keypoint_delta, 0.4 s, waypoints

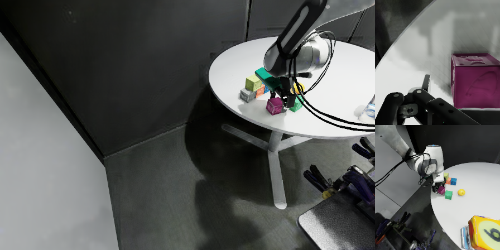R 336 578 659, 0 100 -1, -22 1 98, 88. Camera 614, -8 70 71, 99 11 0

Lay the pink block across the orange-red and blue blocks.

R497510511491501545510499460
